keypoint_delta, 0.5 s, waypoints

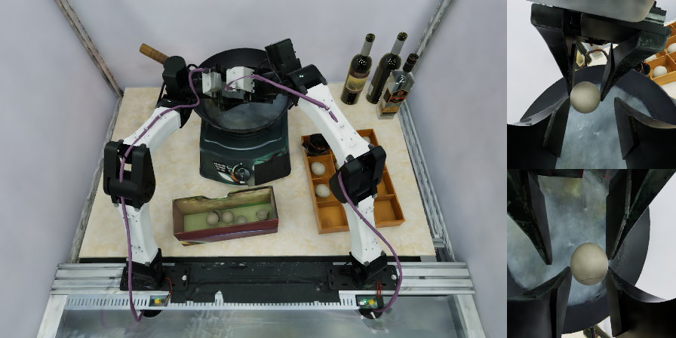R -25 688 648, -66 59 46, 2 -60 80, 40. L -52 677 632, 100 -1 4, 4 45 -89, 58. Camera 959, -3 88 48, 100 4 0

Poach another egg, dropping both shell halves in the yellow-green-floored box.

R500500500500493509500507491 L501494503502502502498495509
